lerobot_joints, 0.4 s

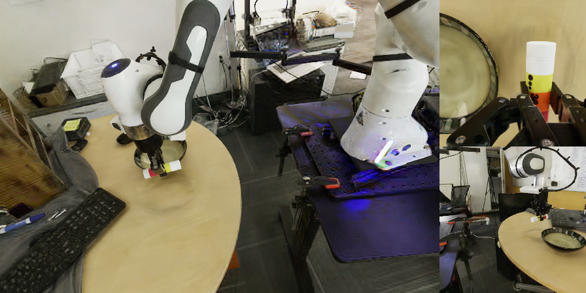R joints -6 39 4 -110 -10 148 -7, 620 -27 113, 0 -4 -100, -19 98 -3, 29. Camera 420 459 654, 2 -71 -70, -99 8 -10
{"j1.pos": -6.5, "j2.pos": 38.5, "j3.pos": 4.1, "j4.pos": -109.9, "j5.pos": -9.6, "j6.pos": 147.8, "j7.pos": -7.2, "grip.pos": 33}

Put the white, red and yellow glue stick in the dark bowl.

{"j1.pos": -17.2, "j2.pos": 43.2, "j3.pos": 5.6, "j4.pos": -99.8, "j5.pos": -7.1, "j6.pos": 142.2, "j7.pos": -20.3, "grip.pos": 0}
